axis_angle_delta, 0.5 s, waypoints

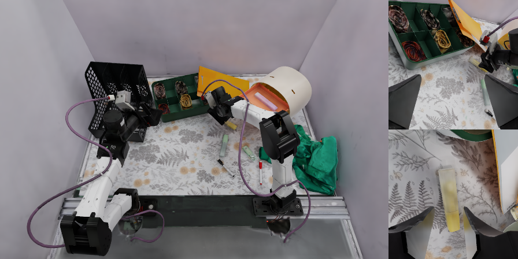R 426 -104 55, 50 10 -86, 66 -69 30, 41. L 320 211 258, 90 -39 -18, -26 -83 49, 90. Camera -185 24 955, 52 2 -86, 0 -100 -2

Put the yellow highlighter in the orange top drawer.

right position: -0.1 0.3 -1.1; rotation: 0.91 0.22 -0.34 1.4; gripper: 4.1
left position: 0.0 0.0 0.0; gripper: 9.0
